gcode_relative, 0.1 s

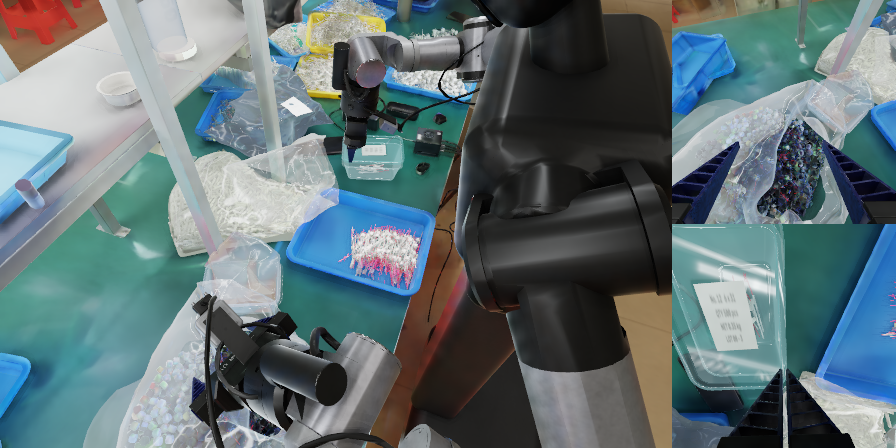R 360 -302 93, 0 0 -100, -32 95 0, 6. L 337 329 234, 77 -20 -61, -27 -96 -2, 103. Camera 99 483 819, 23 -59 -77, -93 -36 0

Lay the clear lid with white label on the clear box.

T1 G91 G1 X0.5 Y0.0 Z-4.7 A0.0 B0.0 C0.0 S0.0
T2 G91 G1 X0.0 Y0.0 Z0.0 A0.0 B0.0 C0.0 S103.4
